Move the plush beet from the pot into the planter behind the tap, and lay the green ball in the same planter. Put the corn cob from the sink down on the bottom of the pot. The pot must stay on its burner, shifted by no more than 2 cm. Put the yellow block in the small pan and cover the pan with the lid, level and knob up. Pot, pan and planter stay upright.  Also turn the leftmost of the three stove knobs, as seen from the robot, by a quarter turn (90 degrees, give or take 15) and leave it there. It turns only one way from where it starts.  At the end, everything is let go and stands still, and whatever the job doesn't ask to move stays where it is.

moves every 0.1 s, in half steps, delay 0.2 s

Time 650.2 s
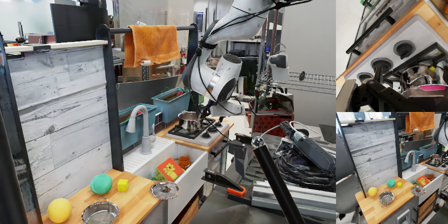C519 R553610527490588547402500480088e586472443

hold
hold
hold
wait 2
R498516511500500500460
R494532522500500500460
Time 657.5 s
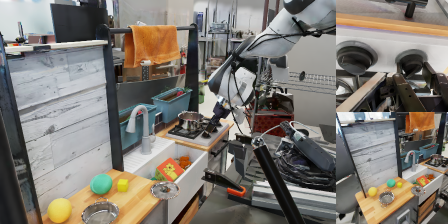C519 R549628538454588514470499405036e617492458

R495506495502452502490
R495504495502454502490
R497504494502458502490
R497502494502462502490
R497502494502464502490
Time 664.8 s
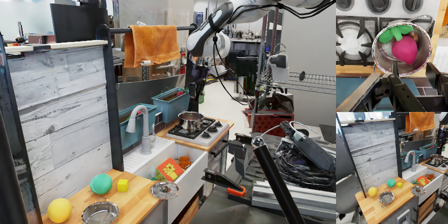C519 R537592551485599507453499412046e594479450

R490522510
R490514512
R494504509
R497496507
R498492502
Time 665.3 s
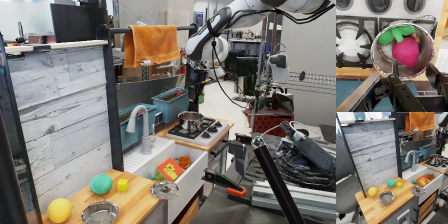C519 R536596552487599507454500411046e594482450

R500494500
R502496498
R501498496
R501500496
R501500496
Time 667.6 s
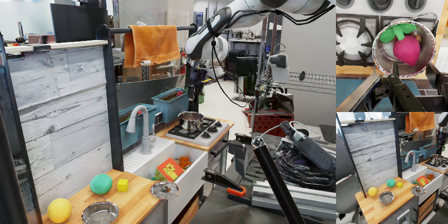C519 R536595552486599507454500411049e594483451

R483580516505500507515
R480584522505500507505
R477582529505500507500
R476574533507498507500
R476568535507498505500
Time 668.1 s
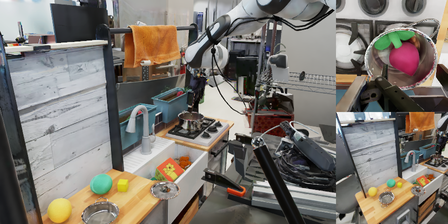C519 R535606550485599505454498411073e593488452

R480550532507498505500
R480546532507498503500
R479542529507496503500
R481536526507496503500
R482536522506496501500
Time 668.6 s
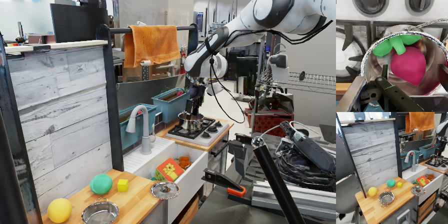C519 R534614552484599506453498412073e593497453

R483536520506496501500
R483534520506496501500
R485534519506496501500
R485534519506496501500
R487532519504496501500
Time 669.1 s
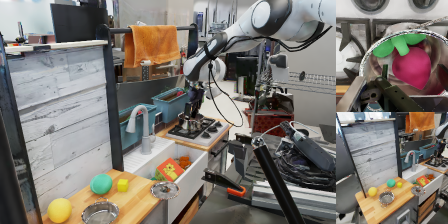C519 R533617553483598507452498412073e592502452

R487528517504496499500
R489524514504494499500
R488520512504494499500
R490516512504494499500
R492514510504494499500
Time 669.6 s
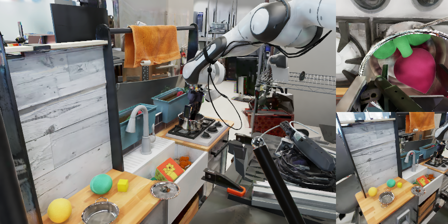C519 R532620554483598508452498412073e591506452

R494514509504494499500
R494514509502494500500
R494510511
R493502516
R494500513
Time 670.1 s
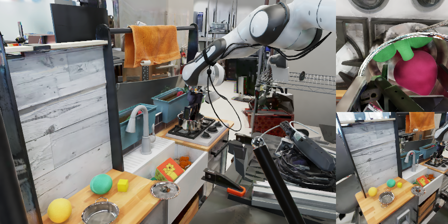C519 R532622554483598507454498411073e591508452

R496500509
R499498506
R501498504
hold
hold
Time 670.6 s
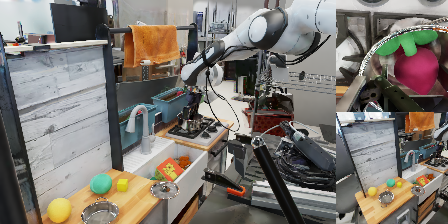C519 R531622555483598508455499411073e591511452

hold
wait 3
R502498500500502500460
R500498500500502500460
R500498500500502500460
R495502493498502500460
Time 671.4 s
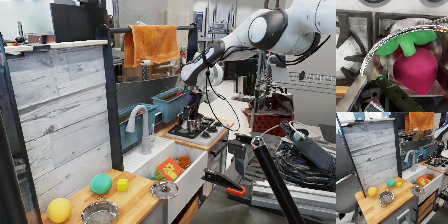C519 R532621556483598509455501411057e591511452

R494504489498500500460
R494504489498500500460
R494504489498502500460
R496504491
R498504490
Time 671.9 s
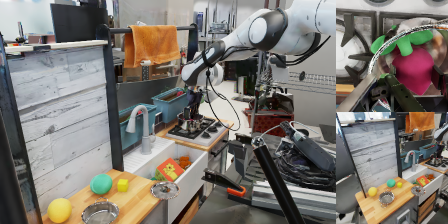C519 R531621556483598509455501411053e591511451

R500504492
R500504492
R500504492
R500504492
R500504492
R500504492
R500504492
R500504492
R500504492
R502482489
R504462489
R505428483
R507394482
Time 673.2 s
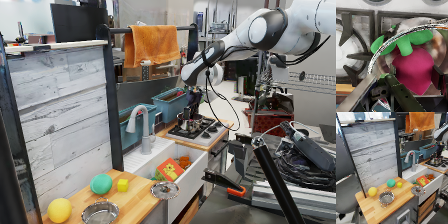C519 R531621555483598508455500411053e591506452

R505372475497502507490
R505362464494504513490
R504378456489506525490
R503398451484504534490
R497418442481502538490
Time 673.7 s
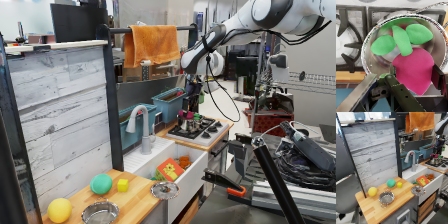C519 R529606551478598505452494412053e593494452

R490430439482502542490
R470434439484502542490
R454432440484502542490
R437430449489504539490
R427430459491504538490
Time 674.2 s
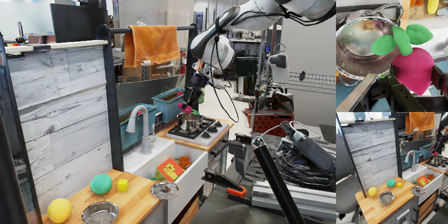C519 R524597539454588490453467418053e604483454

R433434472496502531490
R433438480499502529490
R429440489501504528490
R426444494501506528490
R420448497501506528490
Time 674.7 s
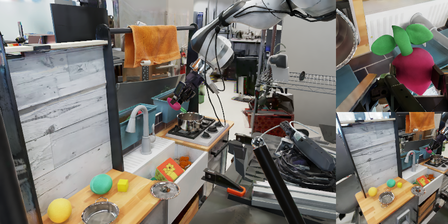C519 R510589529436576484459450424053e608481454

R419450502501506526490
R426454508503506524490
R423454511503506526490
R419454514503506528490
R429458520505506526490
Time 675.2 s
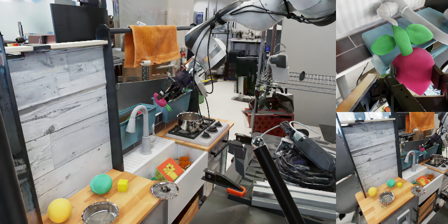C519 R494583523426565482465440428053e607484455

R426464517503508528490
R421466513502510530490
R438470518503510526490
R441476513505508524490
R441478510507506523490e486536503
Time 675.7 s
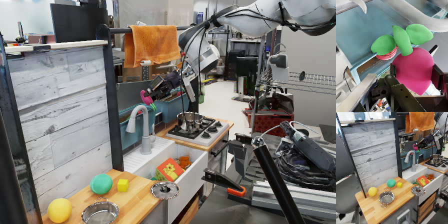C519 R480580518416552482472432432053e605489455

R436482498513500514490
R433488493519494504490
R435494488524488495490
R440496487525486491490
R453504491526486489490
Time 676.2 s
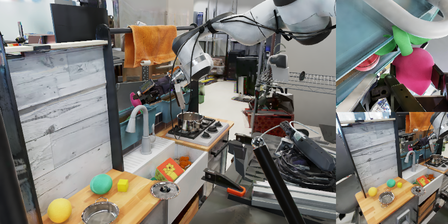C519 R467581509414546479480430431053e600494455

R464508493528486486490
R475508497526486487490
R479508498526488487490
R484504501524488487490
R487502505524490487490
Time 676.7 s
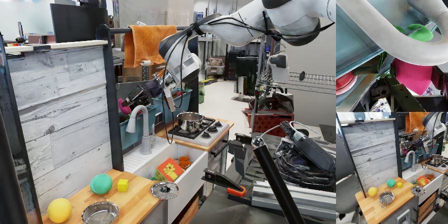C519 R461586501419553475483437425053e593495452

R493494516520494490490
R496490519520494490490
R498488521519494492490
R498486521519496492490
R498486519517496493490
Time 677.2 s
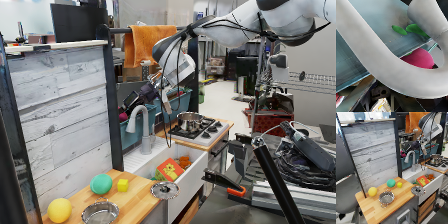C519 R458590496423557473485441420053e589496451

R498486519517496493490
R498484521517496493490
R498484523517496493490
R500484522517496493490
R501484524515498493490
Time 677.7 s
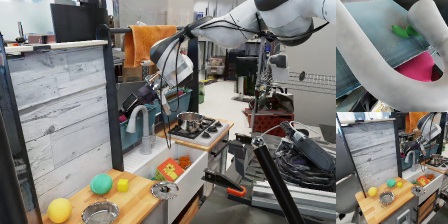C519 R458592494424559472486443419053e588495450

R501482524515498495490
R501482526513498495490
R503482526513500495490
R503482526513500495490
R503482526513500495490
R502480522511500496490
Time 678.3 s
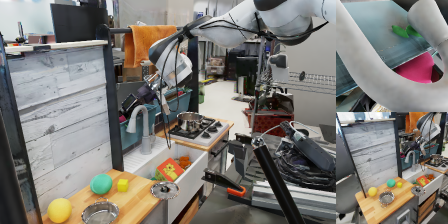C519 R457592495425561473486446417053e587495450

R501484516507500497490
R502490510
R501498504
hold
R502506498
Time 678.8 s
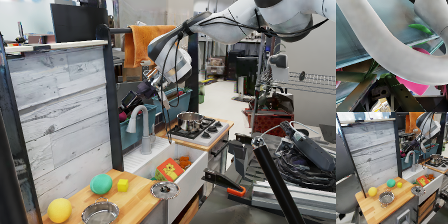C519 R458589498426563476485450415053e587493449

R500504498
hold
hold
R500502498498500500516
R500502498498500500516
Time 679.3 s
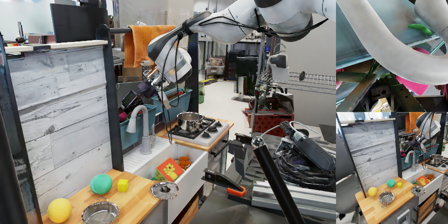C519 R458590498427563476485450415053e586493449

R500502498498500502516
R500500498500500502510
hold
hold
hold
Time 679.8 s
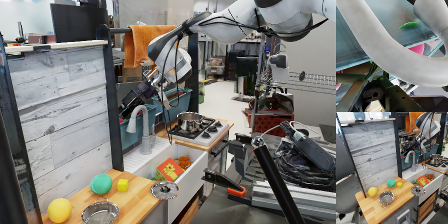C519 R458590497427564476485450415069e586493449

hold
hold
hold
hold
hold
R500500502
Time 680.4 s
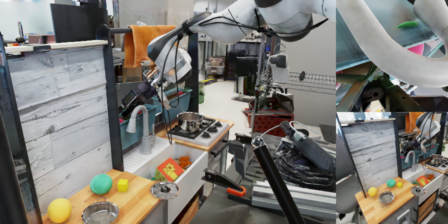C519 R458590497426563476484450415069e587493449

hold
hold
hold
hold
hold
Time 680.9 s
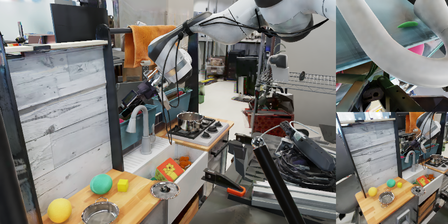C519 R458590497426563476485450415069e587493450

R508492509496504503500
R516484517491506506500
R528472529485512509500
R537462534482516512500
R551454533476520515500
R560448527473522518500
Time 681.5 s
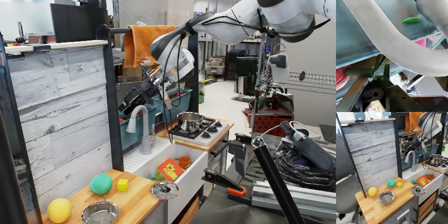C519 R460587502423560477482446418069e592493451

R574446514471524520500
R584448502471524520500
R575456489476520515500
R578466473489514498500
R581472458499508482500
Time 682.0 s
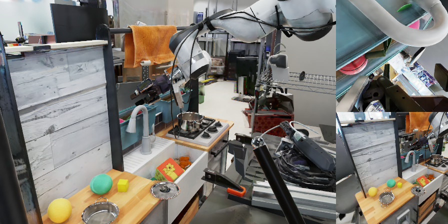C519 R474578508412544482479430432069e607488455

R567478454504504477500
R572478443508502468500
R581482437511502461500
R588488438510502459500
R596494430508502460500
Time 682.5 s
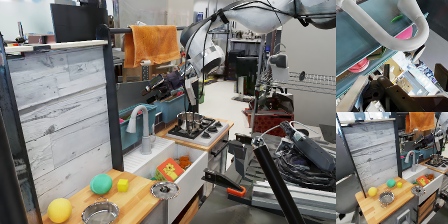C519 R483575503416552486472435429069e615479454

R600500428508504460500
R604502425508504460500
R588502440506504466500
R581506435507506464500
R574508431509506462500
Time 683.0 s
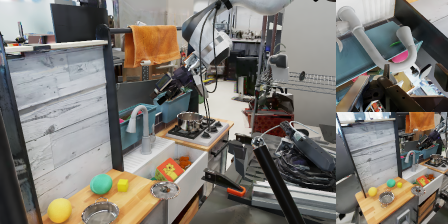C519 R496575489428569489462448423069e615461446

R571512423510506459500
R555516416514504457500
R542518414518504456500
R531512429517504460500
R516512434517494464500
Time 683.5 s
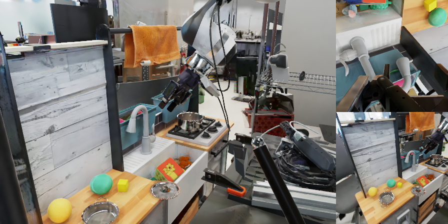C519 R503580476442581493455461420069e608451438

R504514438518482468500
R504508458514484477500
R494514456514482479500
R483520456512478477500
R484520462510482480500
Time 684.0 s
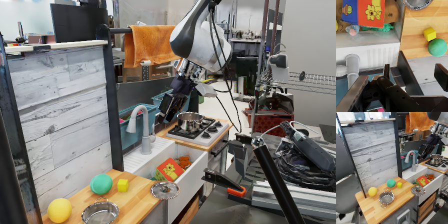C519 R501586461459591496462478410069e591446425

R467520457510482480500
R455522458508480480500
R459518469507484482500
R451524469507482482500
R445532470506482480500
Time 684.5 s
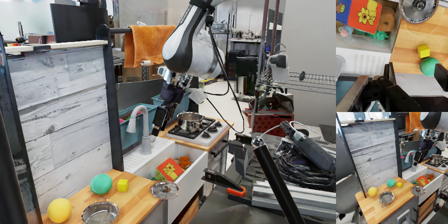C519 R494592451469595497476490403069e580447418

R456530482505488485500
R448534482505488485500
R443538481507486482500
R439538479506484480500
R437536480507486482500
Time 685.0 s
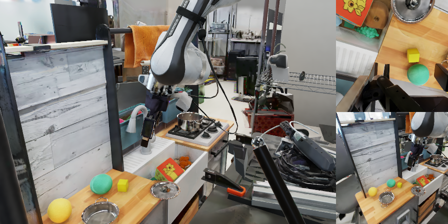C519 R486597444477597498488496401069e570451412

R451526489506492487500
R459522498506494487500
R468518502504496487500
R470516504504498489500
R479510506502500491500
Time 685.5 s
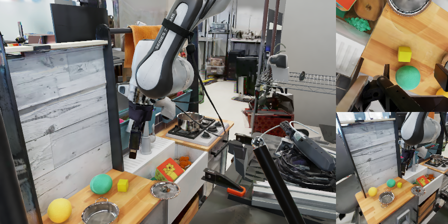C519 R478603439484599500500500400069e562457407

R481508506502502491500
R483506505502502491500
R483506505504502491500
R483506505504502491500
R484506503504502491500
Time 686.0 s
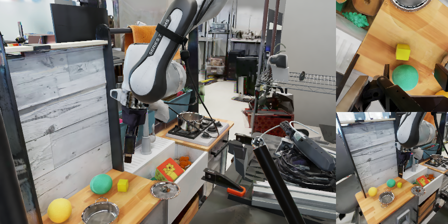C519 R474605437486599500504501400069e559460406

R484506503502502491500
R487502507502504491500
R492500510503506493500
R494498511503506493500
R498496513503508493500
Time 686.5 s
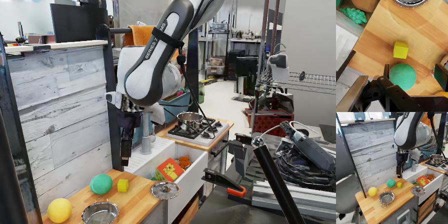C519 R472606436487599501507502400069e558462405

R498496511501508494500
R498496511501508494500
R498496509501506496500
R497498507
hold
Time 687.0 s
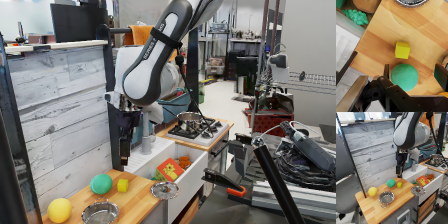C519 R472606437489599502504502400069e557463404

hold
hold
hold
hold
hold
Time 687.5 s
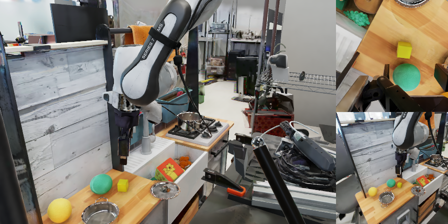C519 R472606438490600502503503400069e557463404

hold
R498522500500504500477
R494546501498510500477
R492568502498514502480
R488580502498516502490
R483578505501512504500
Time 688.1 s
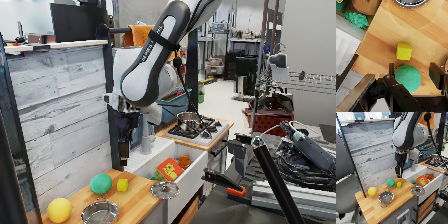C519 R472610437492600502500502400046e555466404

R479572506501508506500
R479550506501504506500
R478542504501504506500
R478536504502502508500
R480530504502502508500
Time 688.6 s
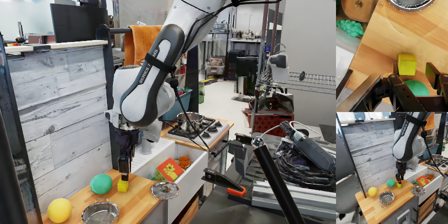C519 R472622438493600502496501400045e552475405

R482530503502502508500
R484528503499502506500
R484526503499502506500
R486518503499502506500
R486518503499502506500
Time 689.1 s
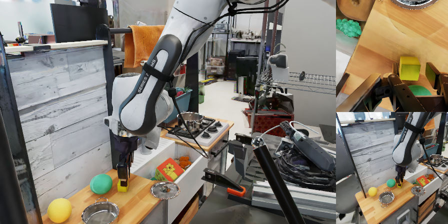C519 R471627438493600502496502400045e550479406

R488518502499502506500
R488516502499502506500
R488516502499504506500
R488514502499504506500
R488510502499504506500
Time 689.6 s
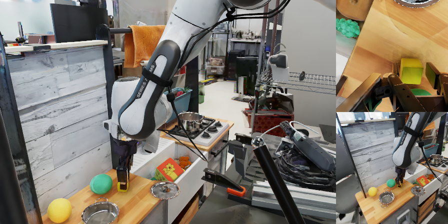C519 R470630438493600502496502400045e549482406

R490506502500502508500
R490504502499502506500
R490504502499502506500
R492502502499502506500
R492504500499502506500
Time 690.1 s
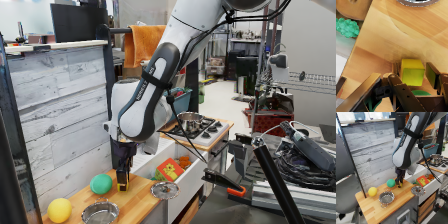C519 R470631438492600502496502400045e549483406

R496502499
hold
hold
hold
hold
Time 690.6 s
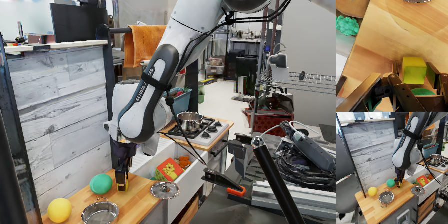C519 R469631439490599502494502400045e549484406

hold
hold
hold
hold
R502498500500500500460
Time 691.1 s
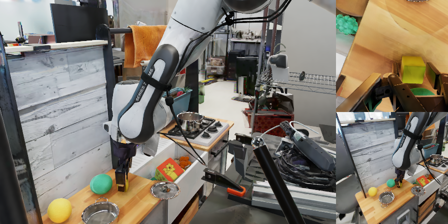C519 R469631438490599502495502400045e549484406

R502498500500502500460
R502498500500500500460
R502498500500500500467
R504498499500500500470
R504498499500500500470
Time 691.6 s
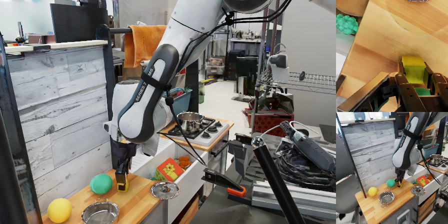C519 R469631438490599502495502400030e549484406

R504498499500500500470
hold
hold
hold
hold
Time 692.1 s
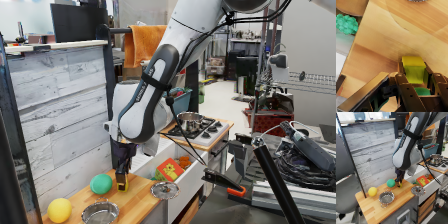C519 R469631438489599502495502400030e549484406

hold
hold
hold
hold
hold
